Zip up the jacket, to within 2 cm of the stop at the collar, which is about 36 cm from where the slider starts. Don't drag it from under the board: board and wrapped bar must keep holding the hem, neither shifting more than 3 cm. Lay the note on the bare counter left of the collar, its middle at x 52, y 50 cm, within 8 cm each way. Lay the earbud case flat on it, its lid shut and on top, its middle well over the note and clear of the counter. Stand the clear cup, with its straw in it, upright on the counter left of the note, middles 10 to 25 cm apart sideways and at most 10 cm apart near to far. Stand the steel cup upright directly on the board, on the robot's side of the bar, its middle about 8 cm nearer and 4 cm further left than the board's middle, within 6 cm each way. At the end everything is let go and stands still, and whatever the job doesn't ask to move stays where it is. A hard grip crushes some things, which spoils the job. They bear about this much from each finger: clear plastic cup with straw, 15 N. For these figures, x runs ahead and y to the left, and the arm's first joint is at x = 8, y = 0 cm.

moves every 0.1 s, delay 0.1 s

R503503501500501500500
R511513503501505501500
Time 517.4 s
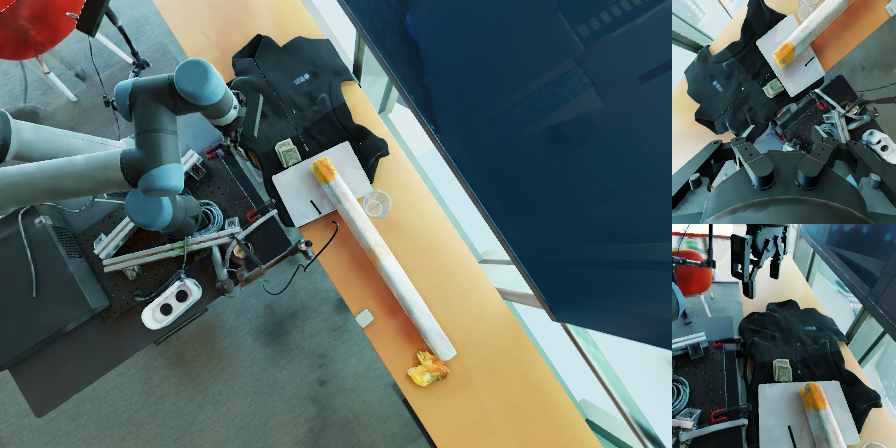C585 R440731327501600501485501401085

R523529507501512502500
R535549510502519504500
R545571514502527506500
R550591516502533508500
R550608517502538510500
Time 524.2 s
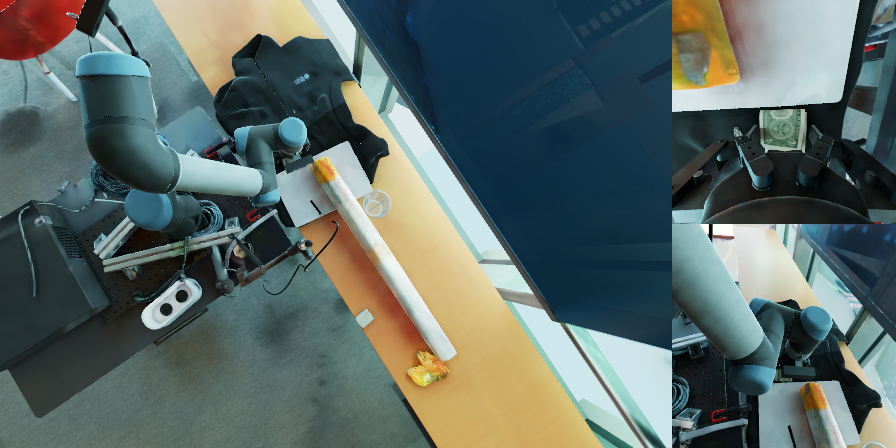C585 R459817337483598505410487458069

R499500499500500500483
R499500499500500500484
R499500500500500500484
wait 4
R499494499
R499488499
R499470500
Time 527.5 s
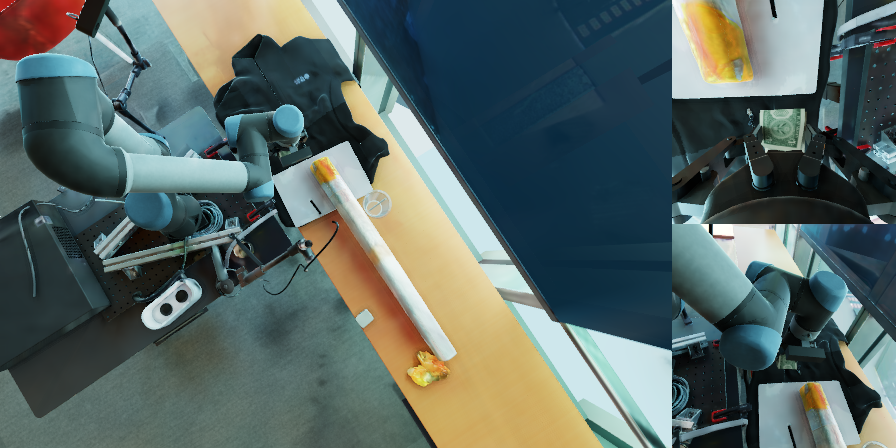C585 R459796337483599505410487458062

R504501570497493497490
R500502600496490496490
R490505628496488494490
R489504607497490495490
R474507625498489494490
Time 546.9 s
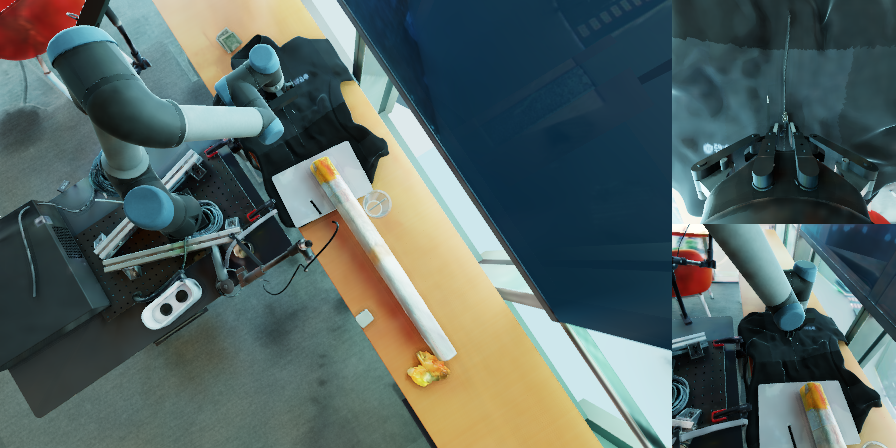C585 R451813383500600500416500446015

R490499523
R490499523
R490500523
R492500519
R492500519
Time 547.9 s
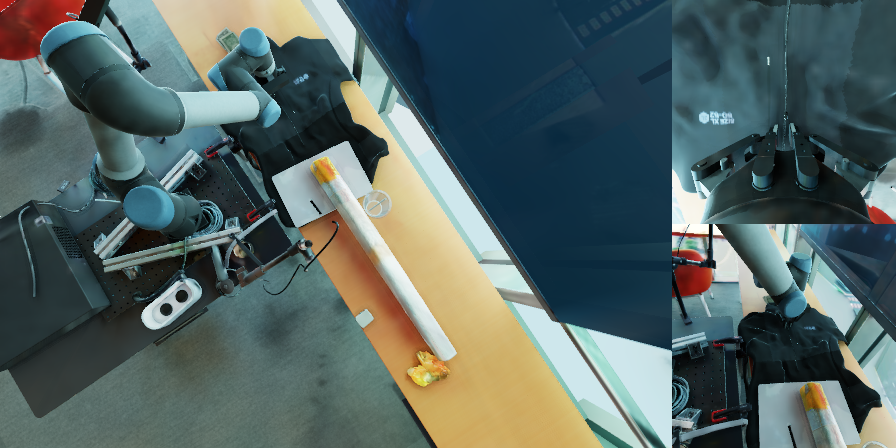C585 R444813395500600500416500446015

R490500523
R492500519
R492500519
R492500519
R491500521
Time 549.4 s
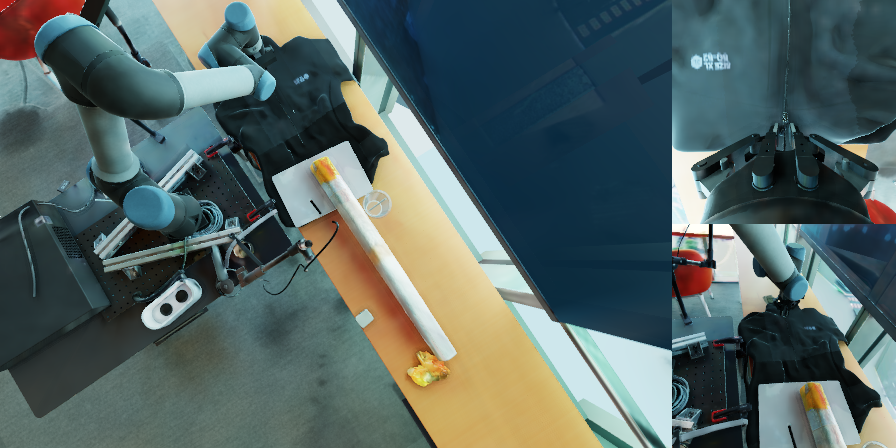C585 R434812412500600500416500446015

R489500523
R489500523
R491500519
R492500519
R491501519
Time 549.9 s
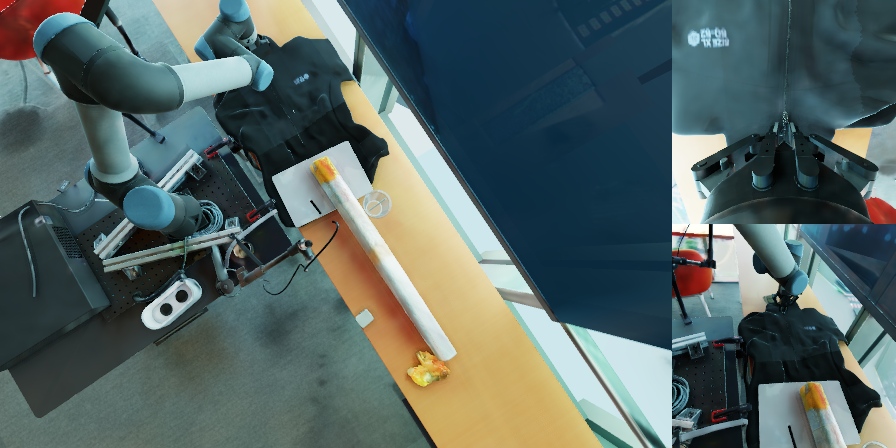C585 R430811419500600500416500446015

R492501518
R493501517
R493500516
R496500512500501500515
R498500508500501500515
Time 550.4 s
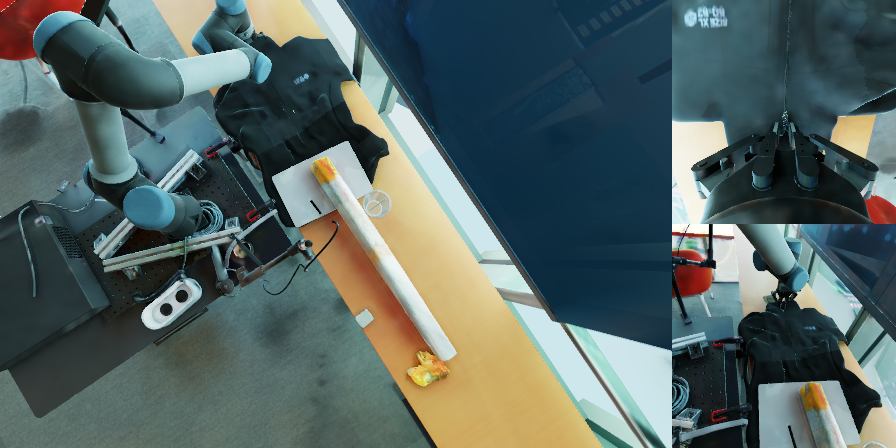C585 R428811423500600500416500446015

R499501505500501500515
R500501503500501500515
R501501502500501500508
R501502502
R501502501
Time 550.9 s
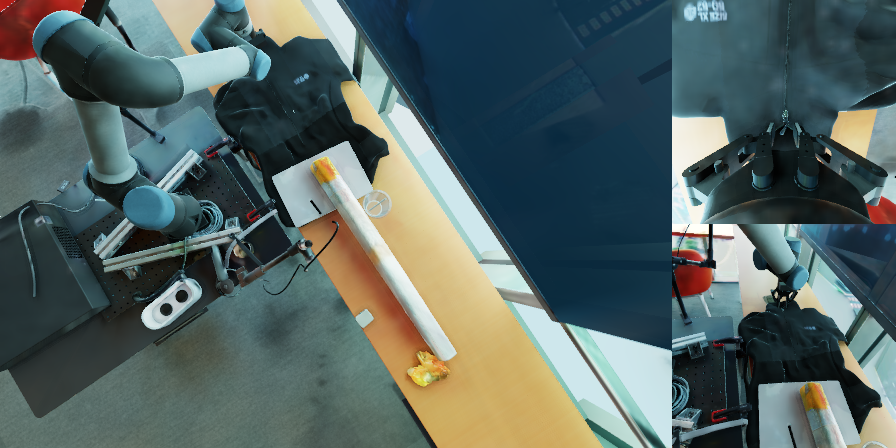C585 R427811425500600500415500447030

hold
hold
hold
hold
hold
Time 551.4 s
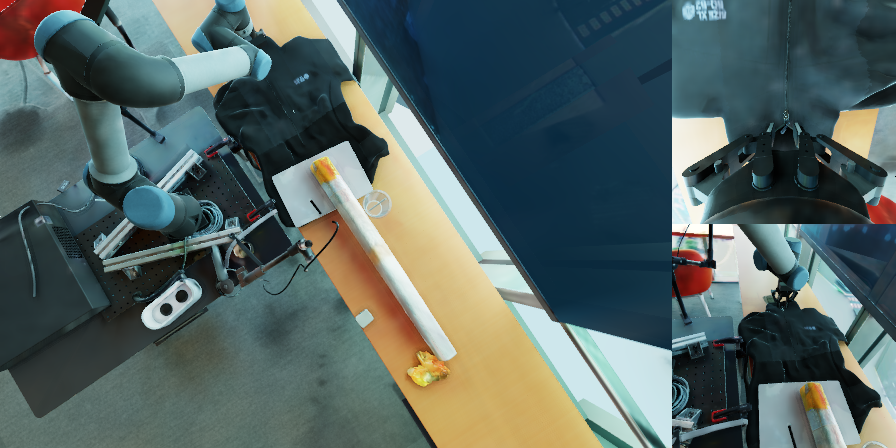C585 R427812425500600500415500447030

R500489500
R500479500
R502462498
R503447496
R506442492500500500490
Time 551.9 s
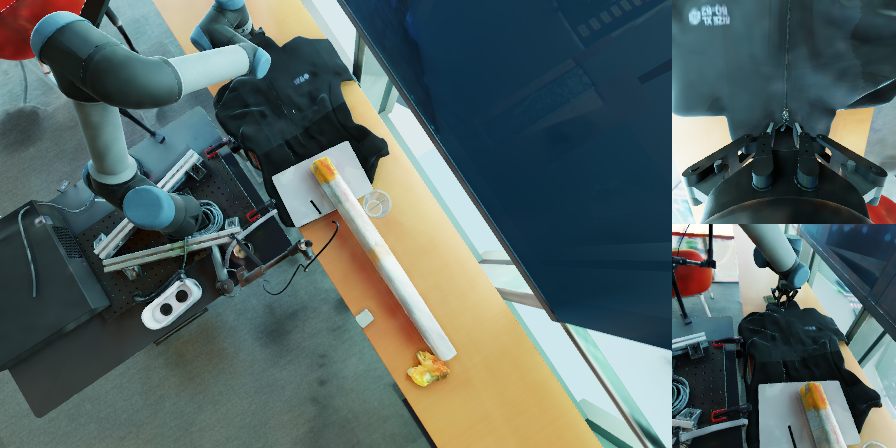C585 R427808425500600500415500447030

R508442488500500500490
R510445486500500500490
R511447484
R509460487
R507471491
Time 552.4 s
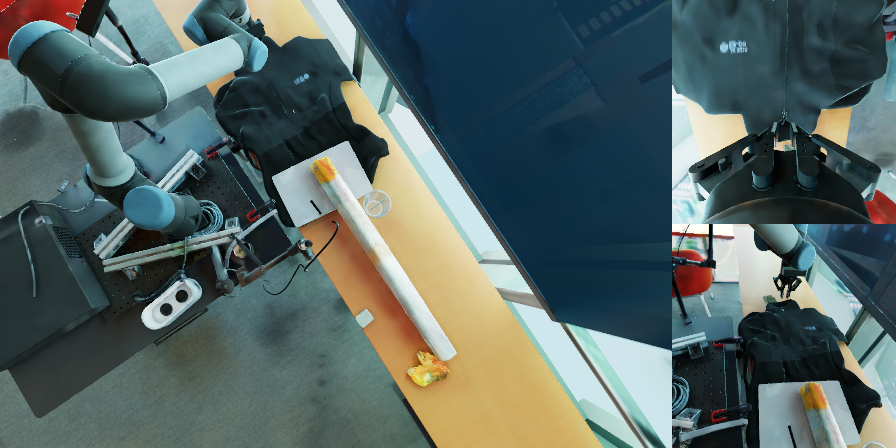C585 R429792422500600499415499447020

R505482494
R503489497
R502493498
R502495499
R502496499
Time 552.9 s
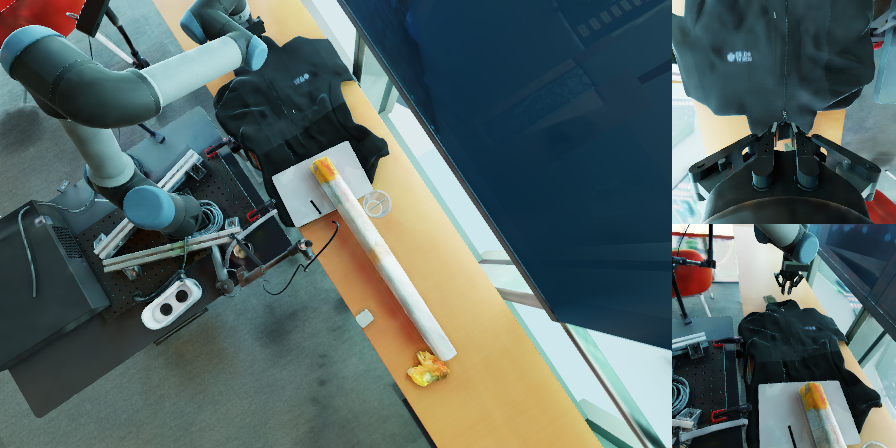C585 R430787420500600499415499447020

R501498500
hold
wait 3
R503500497
R511498489500505500500
R525494475500511500500
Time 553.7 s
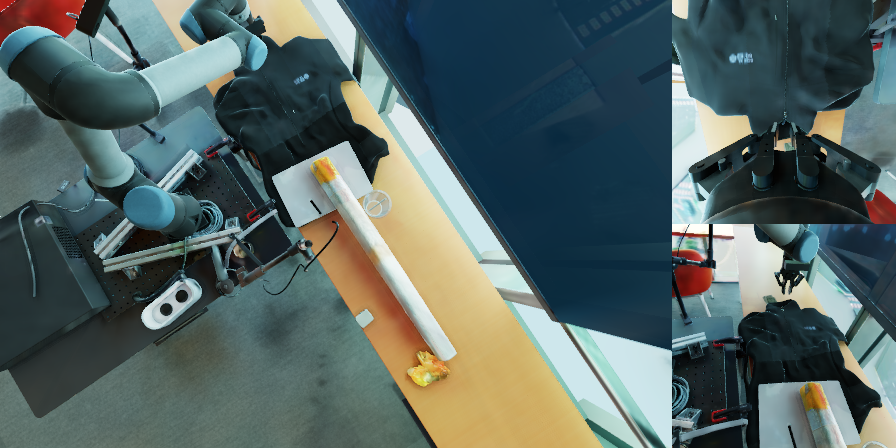C585 R431786420500600500415500447020

R540490457500519500500
R554485437500528500500
R565482416500536500500
R572480396500544500500
R556485414500536500500
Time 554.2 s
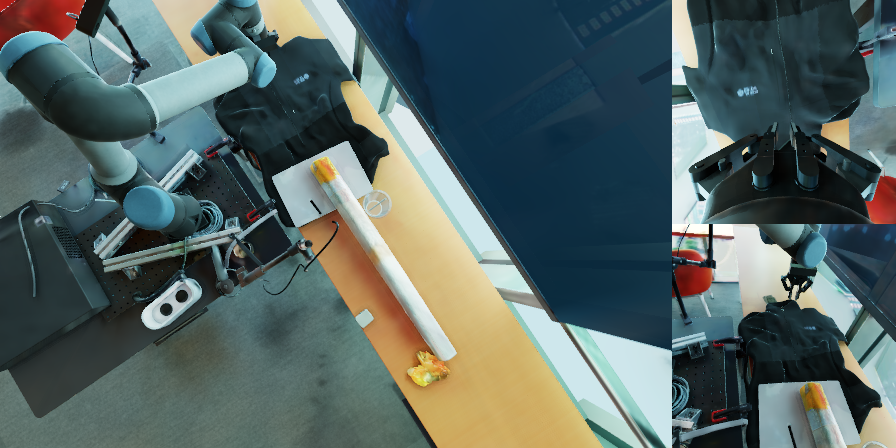C585 R444783406500600500406500467020

R555484400500541500500
R552484386500546501500
R540488406500537501500
R537487388500544501500
R531488374500551501500
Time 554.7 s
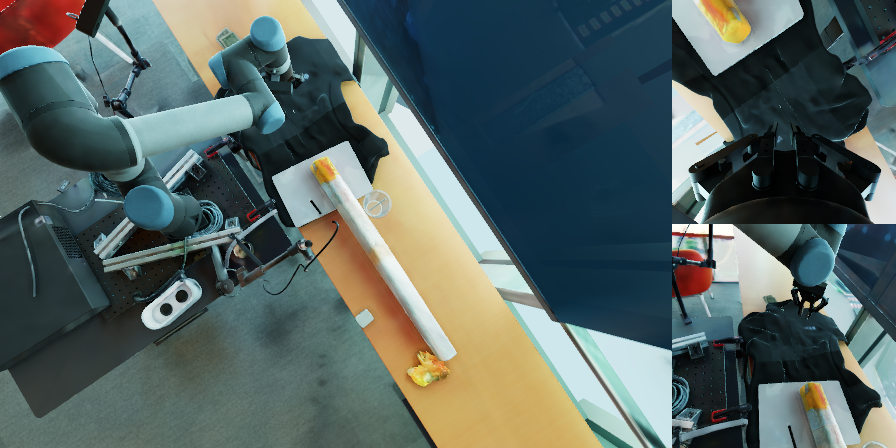C585 R462777375500600500400500510020

R521491397500542501500
R514492382500549501500
R504494372500555500500
R500497397500545500500
R490499386500552500500
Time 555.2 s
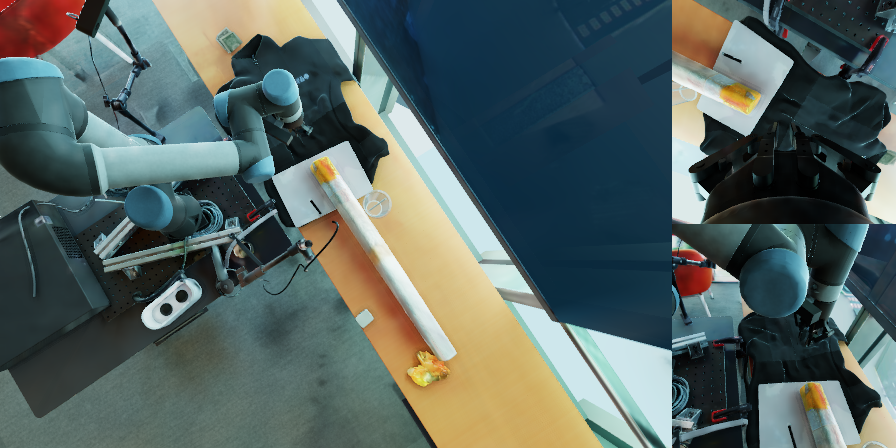C585 R469774340500600500417500556020

R479502382500557501500
R467505375500564501500
R469506402500552501500
R460509405500554501500
R453513411500556500500
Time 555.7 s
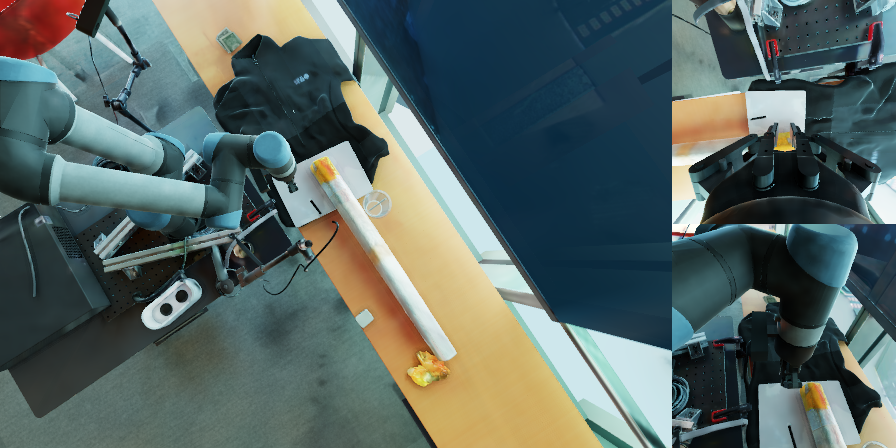C585 R464773306500600500462500592020

R445516413500560500500
R439520418501563500500
R437523427501562500500
R439525439501559501500
R443525451501554501500
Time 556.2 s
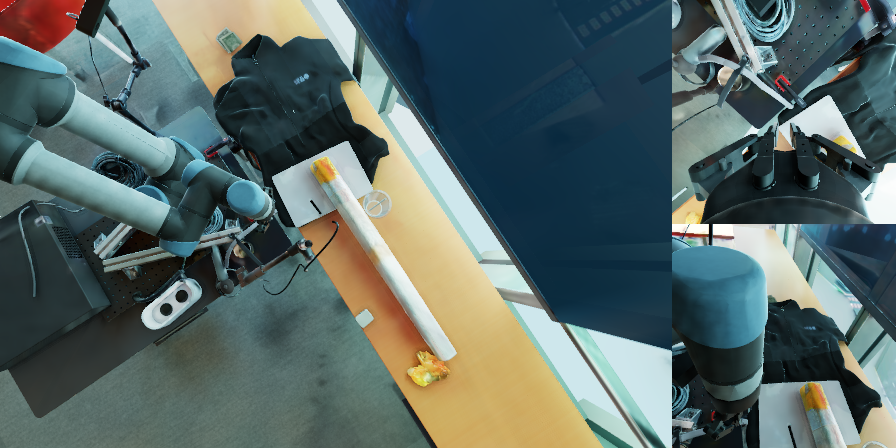C585 R448777279501600500522500598020

R449524462501548501500
R457522472501540501500
R466519480500532500500
R475515487500523500500
R484510493500515500500
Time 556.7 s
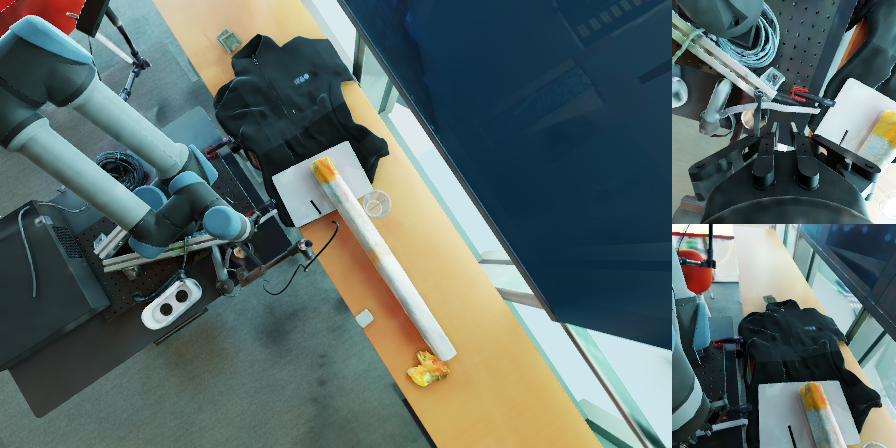C585 R434784268500600500564500577020

R490507497501509501500
R494505499501505501500
R497503501
R498503501
R498503502
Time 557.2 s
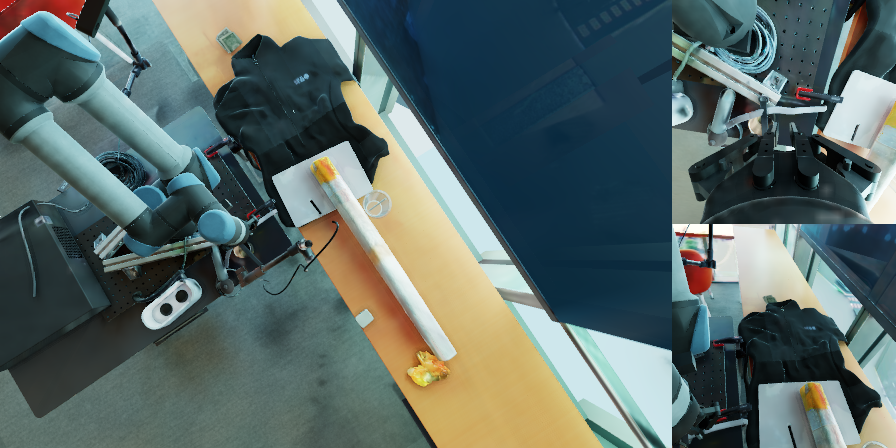C585 R431785266500600500572500570020

R498502502
R499502501
hold
hold
hold
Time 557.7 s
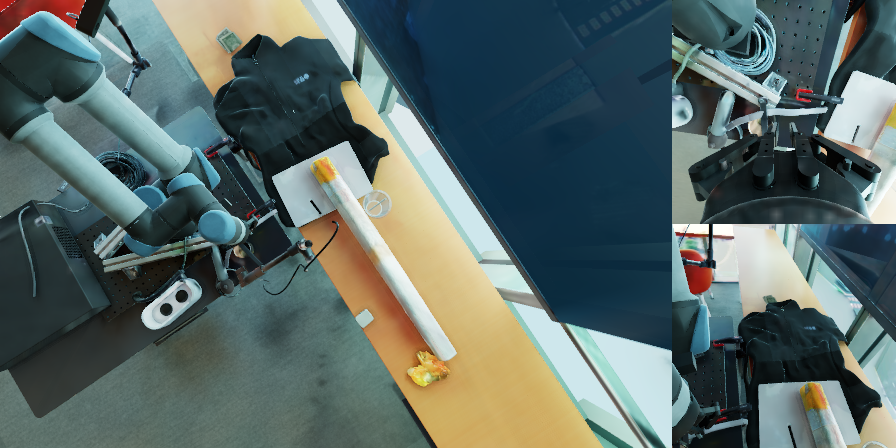C585 R431786266500600500572500569020

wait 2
R499502495
R498505490
R497508486
R496512484
R496515484
R496518485
R496519485
